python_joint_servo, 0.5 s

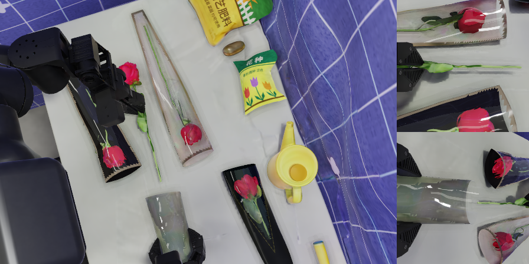R joints 34 -30 4 -146 29 32 82, 209 -100 28, 0 62 -79, 100 -1 0, 72. L joints 48 37 13 -156 -50 25 -79, 220 234 40, 29 -21 -94, -95 4 -30, 4. Camera 281 -66 1106, 6 18 -98, 95 -31 0
right.servo_j([0.588, -0.523, 0.067, -2.553, 0.501, 0.550, 1.432])
right.gripper.move(0.072)
left.servo_j([0.830, 0.638, 0.227, -2.716, -0.870, 0.431, -1.378])
left.gripper.move(0.004)

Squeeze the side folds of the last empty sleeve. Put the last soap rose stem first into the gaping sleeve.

right.servo_j([0.592, -0.523, 0.072, -2.529, 0.503, 0.527, 1.415])
right.gripper.move(0.065)
left.servo_j([0.681, 0.656, -0.023, -2.734, -1.065, 0.526, -1.471])
left.gripper.move(0.000)
